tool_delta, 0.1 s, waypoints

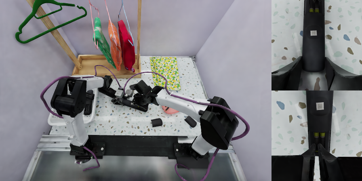R 39 656 230, -38 92 12, 31 1 95, 4. L -80 683 274, 85 44 -28, -30 -2 -95, 46. Camera 703, 0 88 47, 100 0 0

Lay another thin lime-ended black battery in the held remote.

R495501494498499500499 L500500500499499500454
